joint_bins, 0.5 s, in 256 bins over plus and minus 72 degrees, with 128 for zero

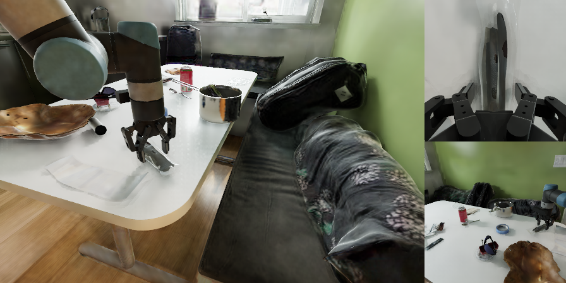R joints -207 -65 130 -155 -90 -110, 457 -86 21, 0 -1 -100, 99 -13 0, 58. Camera 200 -498 330, 67 55 -50, 65 -76 4

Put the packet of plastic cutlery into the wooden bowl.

128 127 128 129 128 128 0
